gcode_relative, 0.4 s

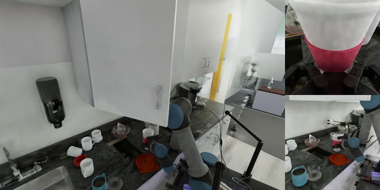R 443 118 45, 80 -34 -50, -39 -92 0, 73. Camera -241 757 852, 71 -60 -37, -65 -76 0

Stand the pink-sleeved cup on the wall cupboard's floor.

G91 G1 X0.0 Y0.0 Z51.3 A0.0 B0.0 C0.0 S32.6
